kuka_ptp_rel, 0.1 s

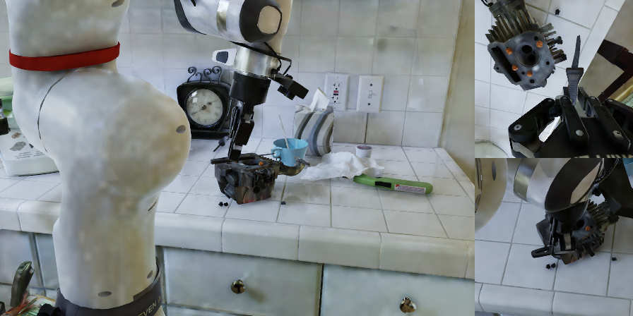R joints -29 -4 23 -139 15 127 -131, 437 -6 135, -13 20 -97, -90 -43 3, 21. Camera -369 -282 429, 89 30 -34, 32 -95 0

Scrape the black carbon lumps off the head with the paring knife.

PTP_REL {A1 -0.07, A2 1.96, A3 -0.17, A4 2.22, A5 -0.27, A6 -2.82, A7 -2.92}
GRIP(0.0)
